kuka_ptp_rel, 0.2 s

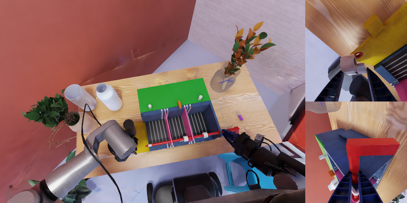R joints 44 -22 4 -138 -48 33 -23, 260 -196 144, 75 30 -59, -62 2 -78, 12. L joints -47 77 -57 -121 76 82 -10, 261 283 140, -9 7 -99, 70 -70 -11, 47. Camera 199 138 895, 37 -2 -93, -19 -98 -5

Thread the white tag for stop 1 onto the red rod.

R: GRIP(0.0)
L: PTP_REL {A1 -3.43, A2 -0.24, A3 -4.50, A4 -3.60, A5 -1.16, A6 -0.84, A7 10.66}
L: GRIP(3.6)
